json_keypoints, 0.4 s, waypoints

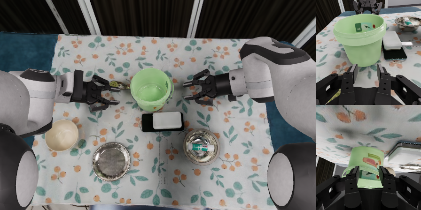R 605 -116 86, -2 88 -47, -99 -9 -12, 38. L 574 153 80, 12 -87 -48, -99 -8 -10, 38. Camera 257 -8 834, 36 0 -93, 4 -100 1
{"right": {"points": [607.1, -222.0, 142.8, 633.7, -113.8, 89.6, 576.0, -118.9, 82.5]}, "left": {"points": [559.7, 257.7, 137.2, 545.5, 150.9, 77.0, 603.0, 155.7, 82.8]}}

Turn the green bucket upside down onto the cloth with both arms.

{"right": {"points": [623.0, -219.5, 122.3, 648.1, -108.7, 73.9, 590.3, -114.0, 67.1]}, "left": {"points": [578.8, 258.8, 121.9, 566.1, 149.4, 66.1, 623.4, 154.6, 72.9]}}
